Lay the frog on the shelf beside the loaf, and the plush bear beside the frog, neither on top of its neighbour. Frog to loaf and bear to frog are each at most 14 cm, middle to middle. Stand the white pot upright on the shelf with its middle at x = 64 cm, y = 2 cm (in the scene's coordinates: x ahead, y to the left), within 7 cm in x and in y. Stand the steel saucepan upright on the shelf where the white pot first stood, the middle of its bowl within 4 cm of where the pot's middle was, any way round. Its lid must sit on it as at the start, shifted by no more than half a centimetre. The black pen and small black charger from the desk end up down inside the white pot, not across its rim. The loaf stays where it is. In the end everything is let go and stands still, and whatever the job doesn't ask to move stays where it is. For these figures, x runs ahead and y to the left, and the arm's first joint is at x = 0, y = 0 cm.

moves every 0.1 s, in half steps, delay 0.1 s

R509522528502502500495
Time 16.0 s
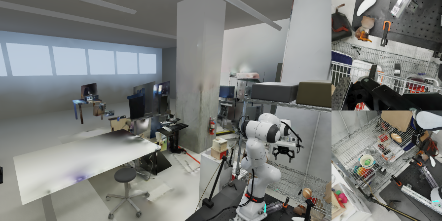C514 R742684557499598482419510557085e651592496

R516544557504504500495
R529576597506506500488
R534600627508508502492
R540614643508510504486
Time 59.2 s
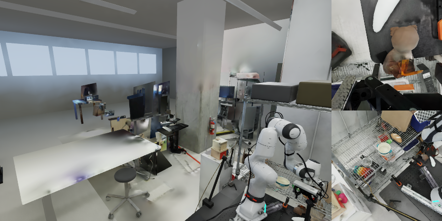C514 R766749521492600497444498583078e699594516

R502504500
R502504500
R502504500
R498524498500508498500
R494544496500514494500
R488568494498516494500
R484586490498518494500
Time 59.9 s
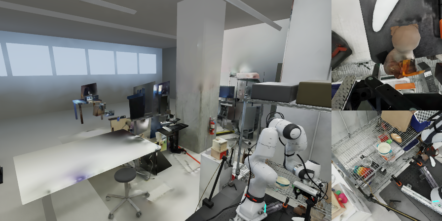C514 R766753520494600498447499585078e703596516

R486588492498514496500
R490584494498510498500
R496566496498508500500
R502550500
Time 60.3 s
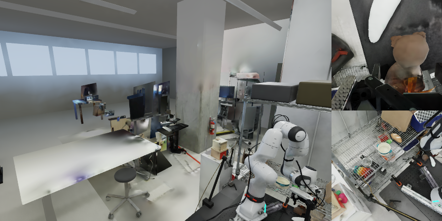C514 R763766519496600497451500587078e713601518

R508532502
R510522504
R510514504
R508510504
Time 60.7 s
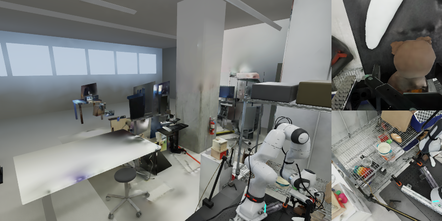C514 R763770519495600497451500587078e717604518

R508508504
R506506504
R506504504
R506502502
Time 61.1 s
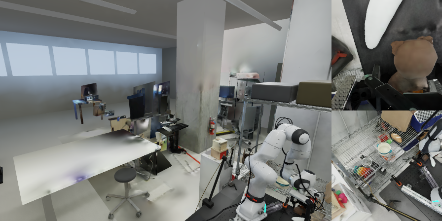C514 R764770519495600497451500587078e718605519

R506502502500504500460
R506502502500504500460
R504502502500502500460
R502502502500502500460
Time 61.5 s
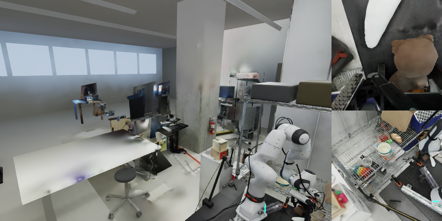C514 R764770519496600497452500588052e718605519

R500502502500500500460
R500500500500500500460
R500500500500500500460
R500500500500500500460
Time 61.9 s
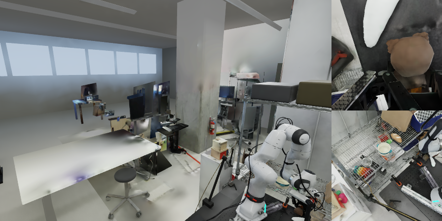C514 R764771519496600498453500588042e718605519

R500500500500500500460
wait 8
R488488496498498504490
R474476491494496510490
R460456485489494518490
R449436480485494522490
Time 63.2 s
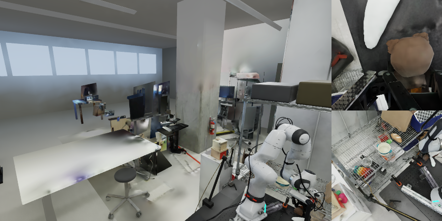C514 R762769517491599495452500588041e715603519

R454420487485494522490
R460412491485494518490
R468416495488494514490
R474424497490496512490
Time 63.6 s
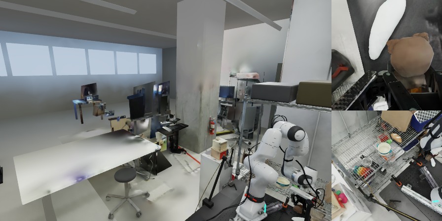C514 R758761516483598489450501586041e709599519

R478444497494498508490
R482462497496498506490
R486476498
R486484498
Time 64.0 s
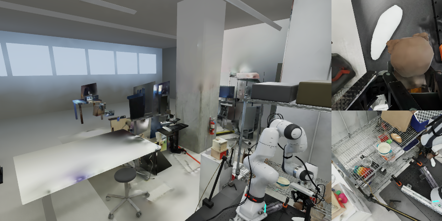C514 R757756516480597487450501586041e704596519

R486486500
R488486500
R490486500
R492488502
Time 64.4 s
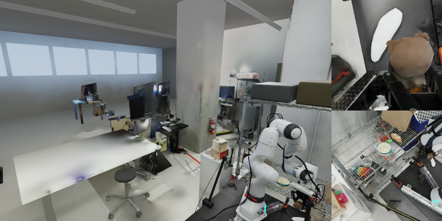C514 R756756516479597486449502586041e703596519

R494492500
R494496500
hold
hold
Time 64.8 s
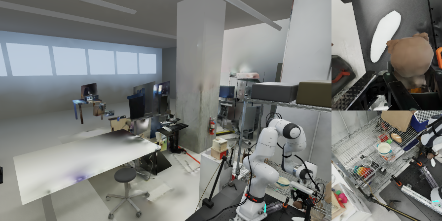C514 R755754516479597486449502586041e701595518

hold
hold
R504502500500500498462
R504502500500500498462
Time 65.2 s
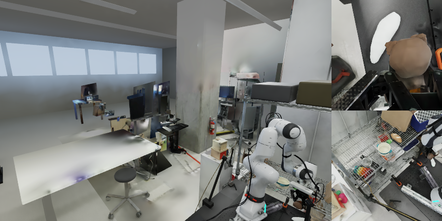C514 R755754516479597486449502586038e701595518

R504502500500500498462
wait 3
R523488529
R544476555
R573462598500500496490
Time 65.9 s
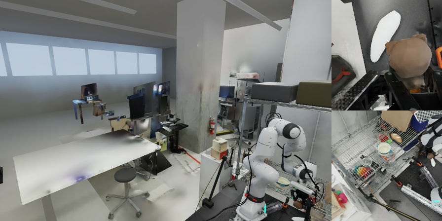C514 R759753519482597485448503586038e701595520

R592454629
R602460651
R605472659502504502490
R607492661502506502490
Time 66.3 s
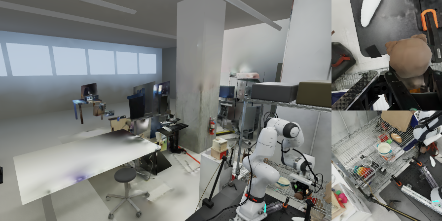C514 R772745537486598486448505585037e702596524

R607510661504506504490
R605524663504508504490
R605530665504508504490
R605534667506510502490
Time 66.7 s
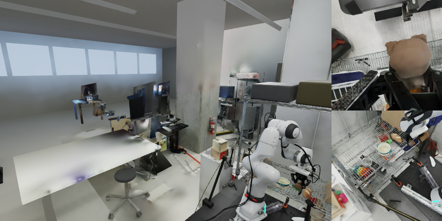C514 R787743560489599487450506586037e709602532

R605536671506510502490
R603538673508510502490
R601540675508510502490
R601546675510512502490
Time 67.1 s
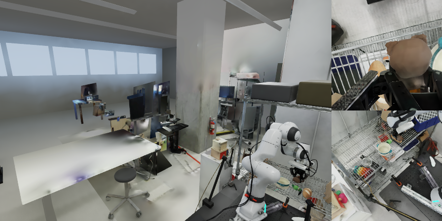C514 R802744583493599491453505588037e719613542

R601550677510512500490
R599564675510512500490
R597578673510510500490
R578616644508508502490
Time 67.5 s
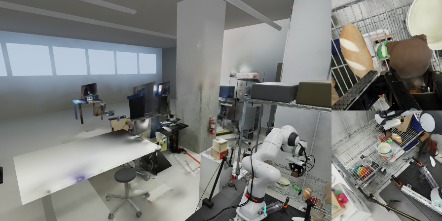C514 R816747607497600495458504591037e727630552

R561648616508508504490
R538662575506506506490
R521662545506504506490
R509632526506504508490
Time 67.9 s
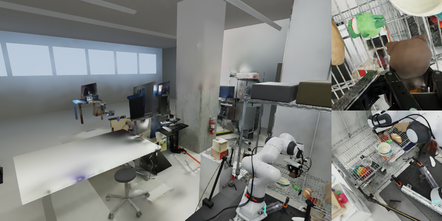C514 R823768619498600495460504592037e733652559

R505602522506502506490
R503564520508502506490
R501538518508502506490
R498524514508502506490
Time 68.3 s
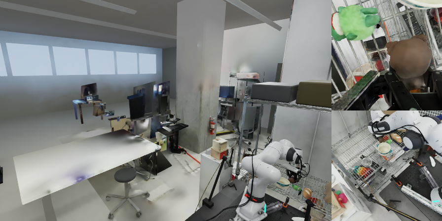C514 R825776620499600495460504592037e735662560

R496518510506502508490
R492520508506502508523
R490522506506504508523
R490522504504502508523
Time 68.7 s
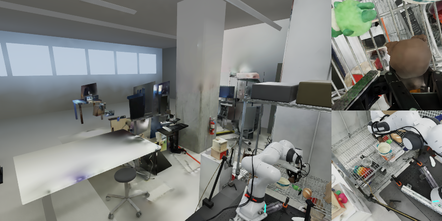C514 R825776621498600496461503592043e735664560

R492516500504500506516
R496508502502498504508
hold
R500496502
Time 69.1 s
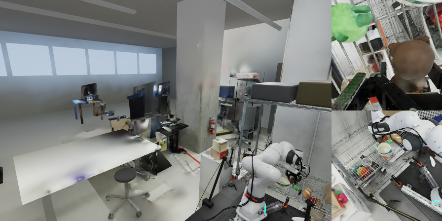C514 R824779621495600498462501592060e735666560

R500494502
hold
hold
hold
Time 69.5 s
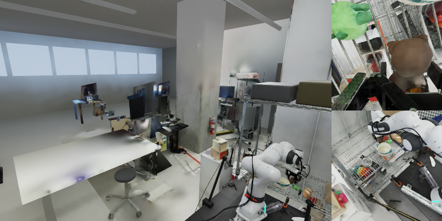C514 R824778622495600498461500592060e735665560

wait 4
R498472498
R498444498
R490396496
R478354493500498502500
R426352484502488504494
R379366476504482508494
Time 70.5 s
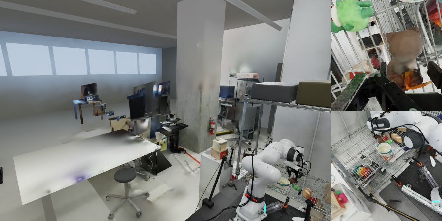C514 R825764623497600499460499591059e733655559

R327408465504474510490
R297442456506470510494
R272478439504468512491
R254506423500468514495
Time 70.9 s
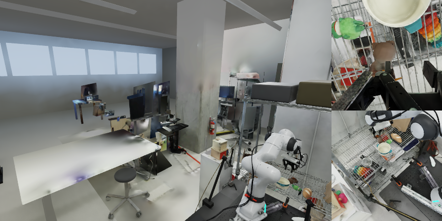C514 R808748626494600505447493584047e727632555

R250522413498468512493
R262516415500468510500
R282496428502468504493
R298480436502468500495
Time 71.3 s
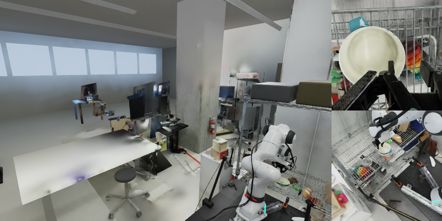C514 R770753617483599501432488573037e715615549

R306474438502468498492
R310472440500468496500
R314474440498466492495
R318476441498466490500
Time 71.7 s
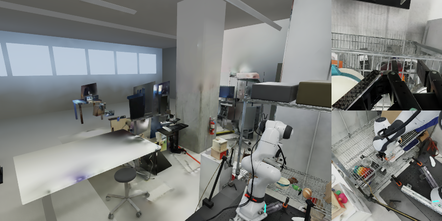C514 R741752611481598497421487560029e704605545

R322478439496464486500
R326478435496464484500
R332482433497462482500
R336484433497464480500
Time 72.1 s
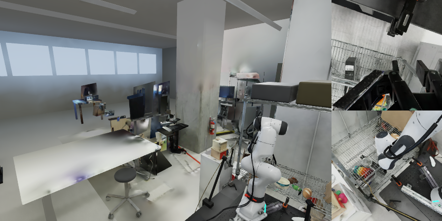C514 R716752605484598491412490545028e693598543

R340492435499464478500
R344500437501462480500
R358506444505466482500
R373510452506468486500
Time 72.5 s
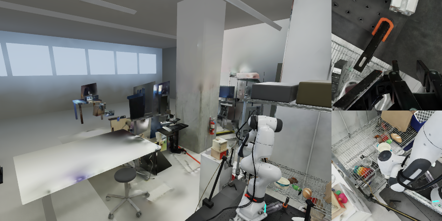C514 R688754596493599486403497524028e681594540

R399512463506474488500
R421512472506480492500
R454504485508488492500
R478500495508494494500
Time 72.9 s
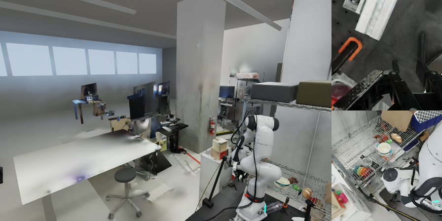C514 R676757591497599486401498513028e677594540

R496496500506498494500
R500494504506500496500
R500494504506502496500
R500494504506502496500
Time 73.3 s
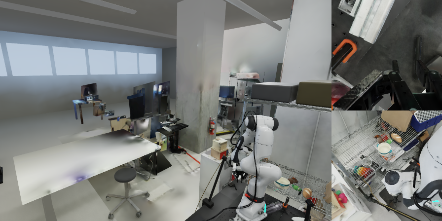C514 R675757591497599487401499512028e677594540

R502494502506502496500
R502494500
R502494498
R502494498
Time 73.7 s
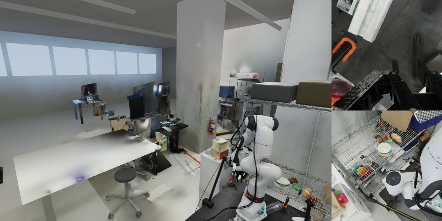C514 R675756591498599489401500513028e676593539

R502496500
hold
hold
hold
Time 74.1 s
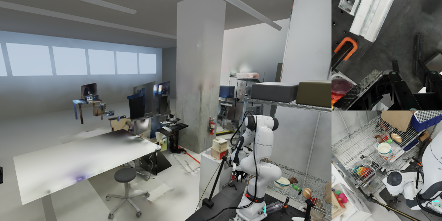C514 R675756591499599490401500513028e675593538

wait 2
R486508492
R474514483
R461528477
R453540473
R457552477500502504500
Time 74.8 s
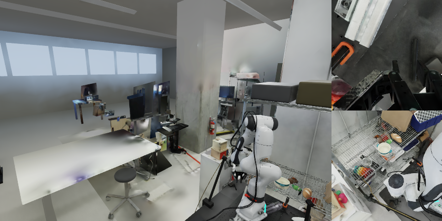C514 R672757589500599490401501513028e675594540

R462560483498504506500
R476558489498504506500
R484556496498502504500
R492546502
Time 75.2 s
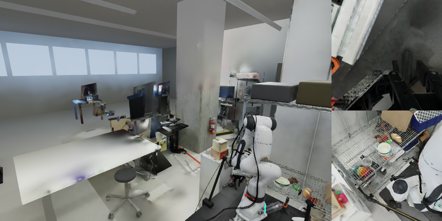C514 R668765585498600490401500514028e677597547

R494538508
R496530510
R498526510
R498522510
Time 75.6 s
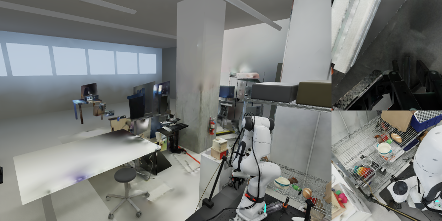C514 R667767585498599490401500514028e677599552

R500520508
R500518508
R500516508
R498516506
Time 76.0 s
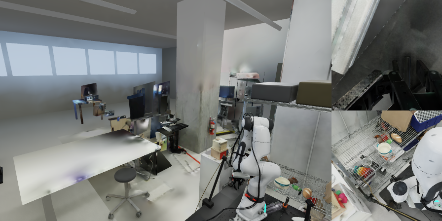C514 R667768585498599490401500514028e677600553

R498514506
R498514506498502502472e516512516
R500512506498502502472e516512516
R500512506498502502474
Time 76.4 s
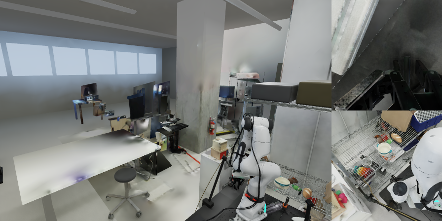C514 R667769585498599490401500514016e677600554

R502510506498500502484
R502508504498500502493
R502508502498500502493
R500508502498500500493
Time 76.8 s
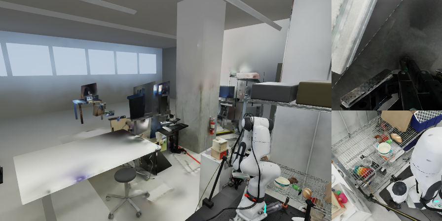C514 R667769586498599490401499514007e678601554

R500508502
R500508502
R502508500
R502508500
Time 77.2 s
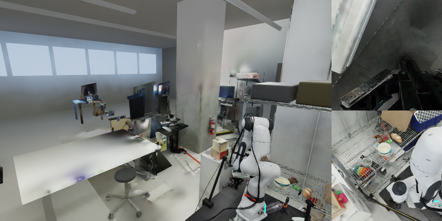C514 R667769586498599490401499514007e678601554

R502508500
R502508500
R502508500
R502508500
R502508500
R502508500
R502508500
R502508500
R502508500
R502508500
R502508500
R502508500
R502508500
R502490502
R504472504
R500500500500500500493
R500500500500500500495
R502504496
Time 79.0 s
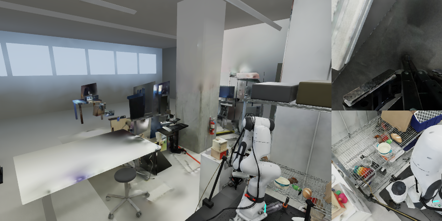C514 R667768587497599490401498514000e679601554

R498502496
R498502496
R498496496
R498492496
R498486496500500500514
R498480496500500500514
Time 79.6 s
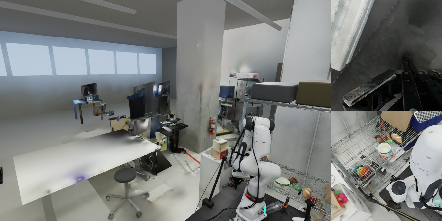C514 R666768587497599490401498514002e680601554

R500478496500500500525
R504478494500500498516
R508478492498500496514
R510480490498498496507
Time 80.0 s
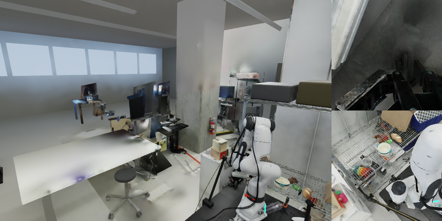C514 R665768588496599491401497515028e680600553

R510480490
R512482490
R512482490
R510484490
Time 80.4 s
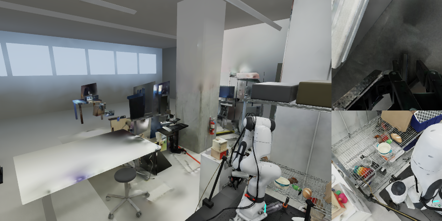C514 R666767587497599490401498514028e680599551

R506488492
R504492494
R502496496
hold
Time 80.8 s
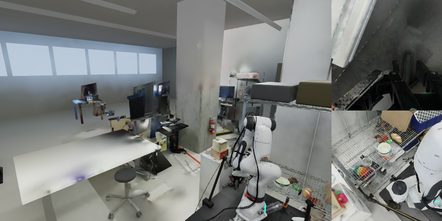C514 R667765586498600490401499514028e679598549

hold
R498504502
R498504502
R498504502
R498504502
R498504502
R498504502
R498504502
R494512508500504500500
R490520514500506498500
R489526518500506498500
